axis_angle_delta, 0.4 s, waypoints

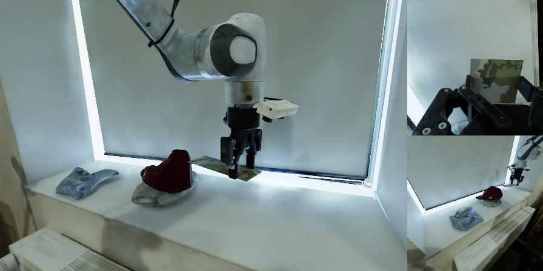R 534 -392 140, 0 3 -100, -89 46 1, 75. Camera 57 -441 339, 94 28 -21, 28 -96 -5

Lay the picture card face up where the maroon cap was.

position: 2.3 -2.2 -8.2; rotation: -0.95 0.19 0.23 1.6; gripper: 6.4
